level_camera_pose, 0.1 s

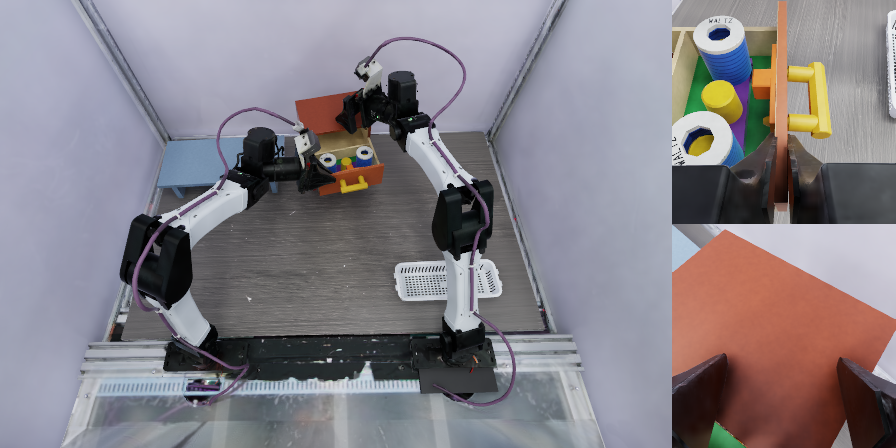R 29 664 747, -71 25 65, 67 0 74, 76. L -20 696 547, 95 21 23, 23 0 -97, 8. Camera 929, -1 86 51, 100 1 0
R507666437429525565567500574076 L495674387595521523523500403008

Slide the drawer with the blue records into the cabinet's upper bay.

R507668436429528564567500574076 L494674387595521522523500403000
